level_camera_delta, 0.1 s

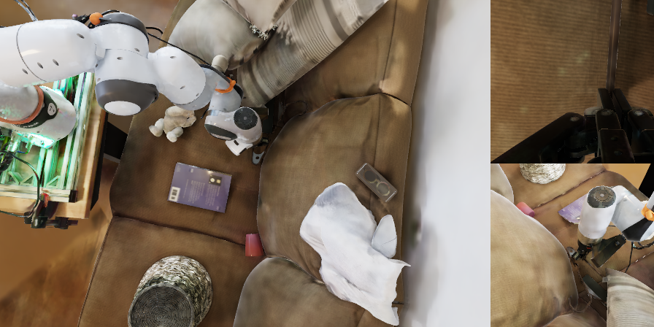R 29 1241 265, 10 100 -2, 99 -10 -7, 6. Camera 1406, 0 99 15, 100 0 0

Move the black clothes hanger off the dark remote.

R499495501501499500494
